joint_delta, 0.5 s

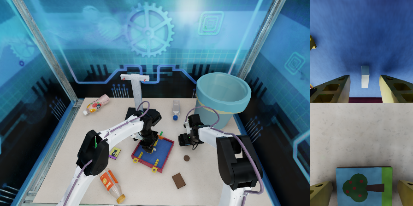R joints 8 112 66 -24 0 -2, 408 -243 13, 34 6 -94, 18 -98 0, 75. L joints -39 139 121 -68 15 -106, 347 -33 45, -12 -22 -97, 91 -41 -2, 34. Camera -42 -63 807, 69 3 -72, 2 -100 -1

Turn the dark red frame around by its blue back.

R500500500500500500501 L500504498505500508494
